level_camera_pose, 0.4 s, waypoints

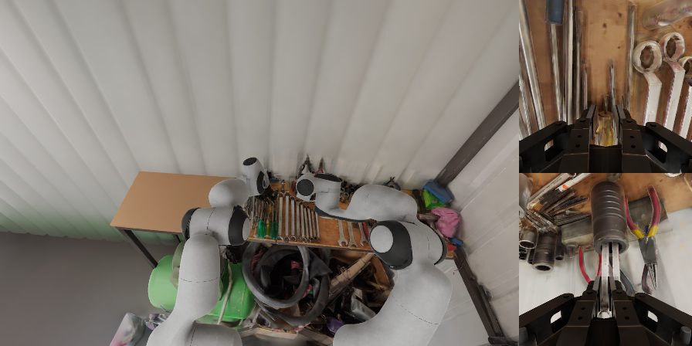R 285 967 815, 30 65 70, -90 -4 43, 8. L 70 1118 769, 33 94 -5, 94 -33 -10, 22. Camera 1146, 1 75 66, 100 -1 0
R571742454530565570410496543008 L517779442533594495594467490022

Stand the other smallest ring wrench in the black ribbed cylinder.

R571742454530565570410495543000 L517781442533595497594467489022
